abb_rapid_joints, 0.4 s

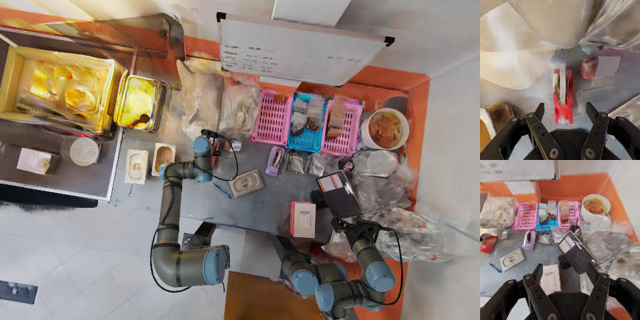R joints -73 -54 -111 -78 84 15, 371 -350 421, 48 2 -88, 0 -100 -2, 88. L joints -76 -104 -106 -61 91 19, 556 290 116, 0 -1 -100, -10 -99 0, 87. Camera 469 109 1449, 5 1 -100, 16 -99 0
T_ROB_R: MoveAbsJ [-73.1,-53.7,-111.3,-78.2,84.0,15.1], vmax, fine, tool0;
T_ROB_R: g_MoveTo 87.6;
T_ROB_L: MoveAbsJ [-76.4,-104.4,-105.7,-61.0,91.2,19.2], vmax, fine, tool0;
T_ROB_L: g_MoveTo 87.0;

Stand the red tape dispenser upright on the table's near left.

T_ROB_L: MoveAbsJ [-76.4,-106.2,-107.4,-57.6,91.2,19.2], vmax, fine, tool0;
T_ROB_L: g_MoveTo 87.6;
